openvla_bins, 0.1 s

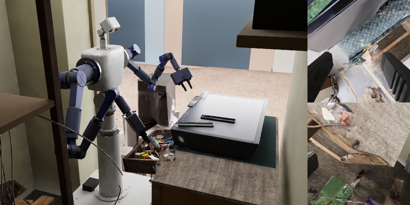R -37 186 1497, 55 83 8, 20 -4 -98, 82. L 257 -106 2240, 46 88 -12, -83 38 -41, 45. Camera 813, 0 -94 -34

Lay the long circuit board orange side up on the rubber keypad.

128 128 128 128 128 128 255 134 125 125 136 136 136 141
